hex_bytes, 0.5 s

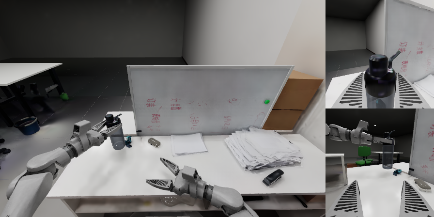R -37 598 385, -88 12 47, 47 -1 88, 119. L -274 459 573, 39 15 91, 92 0 -40, 83. Base. Camera 686, 0 53 85, 100 0 0

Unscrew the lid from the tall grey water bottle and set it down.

8008008008008008000237C1A666F95217F785CA5F800800800
